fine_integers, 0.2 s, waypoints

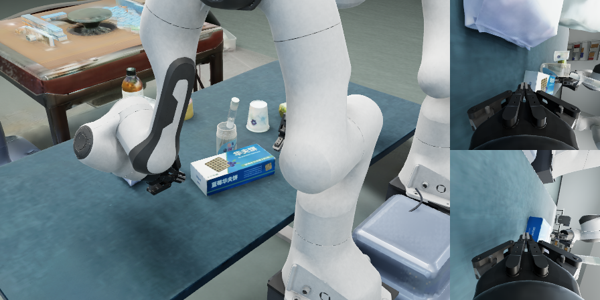R 365 -67 41, -7 84 -53, -11 52 85, 2. L 431 256 52, 4 -76 -64, -1 -64 76, 1. Camera -386 902 758, 61 -60 -52, -71 -71 0
36541,-6681,4123,2103,-27315,-15144,163,43098,25642,5244,22703,155,512,140

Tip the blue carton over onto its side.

36577,-6587,3883,2304,-27429,-14972,89,43496,25071,4213,22520,418,540,111
